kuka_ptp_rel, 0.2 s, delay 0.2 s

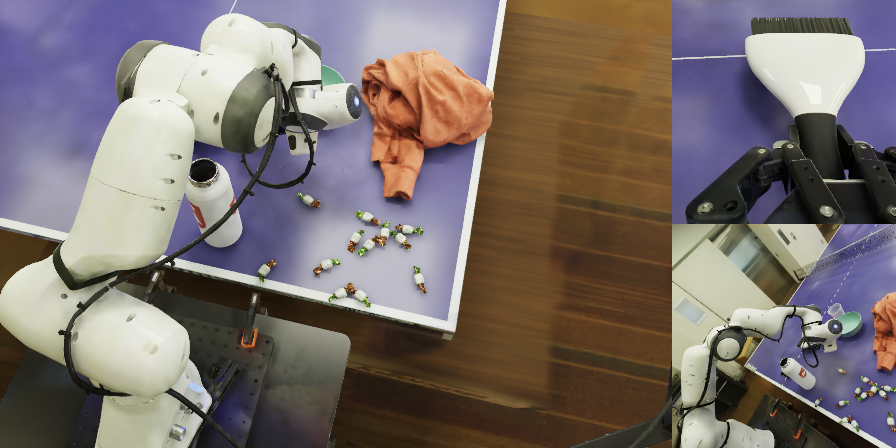R joints -12 53 0 -96 67 120 34, 641 54 62, 13 81 -58, 99 -15 2, 36. Camera -186 -357 1148, 49 11 -87, 22 -98 0

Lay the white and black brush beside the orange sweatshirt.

PTP_REL {A1 0.34, A2 -3.63, A3 -1.91, A4 -2.75, A5 -3.00, A6 0.71, A7 1.53}
GRIP(0.3)
